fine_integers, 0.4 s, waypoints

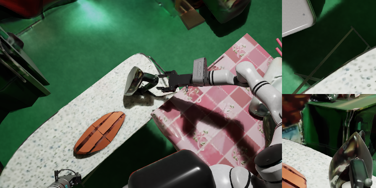R 406 -196 150, 47 74 -48, 84 -54 -2, 50. L 211 265 121, 23 -8 -97, 34 94 0, 21. Camera 119 26 1038, 29 -13 -95, -41 -91 0
40633,-19638,14995,-20620,-11121,-12038,5044,21076,26513,12150,4924,28551,-619,2118

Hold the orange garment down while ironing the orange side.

39640,-21417,16722,-20610,-11071,-12092,5162,21085,26530,12150,4934,28549,-622,2216
